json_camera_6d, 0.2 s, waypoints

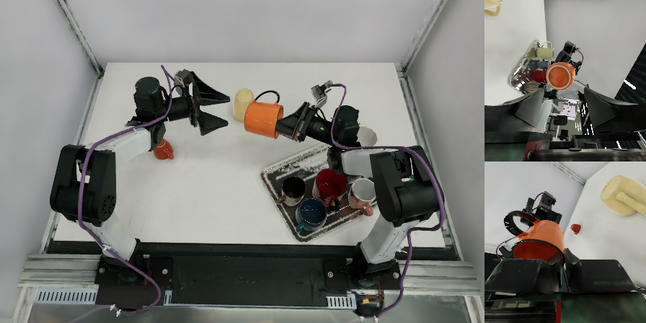R 87 -101 925, -88 -40 26, 23 11 97, 7. L -50 -136 886, 94 -23 24, 8 -55 -83, 91. Camera 940, -2 -49 -87
{"right": {"position": [0.087, -0.101, 0.925], "rotation": [0.419, -0.908, 0.004, 0.231, 0.110, 0.967], "gripper": 0.007}, "left": {"position": [-0.050, -0.136, 0.886], "rotation": [-0.326, -0.804, 0.497, 0.081, -0.548, -0.833], "gripper": 0.091}}

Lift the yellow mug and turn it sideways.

{"right": {"position": [0.110, -0.085, 0.931], "rotation": [0.281, -0.959, -0.021, 0.425, 0.105, 0.899], "gripper": 0.000}, "left": {"position": [-0.047, -0.135, 0.921], "rotation": [-0.234, -0.908, 0.347, 0.263, -0.403, -0.876], "gripper": 0.091}}
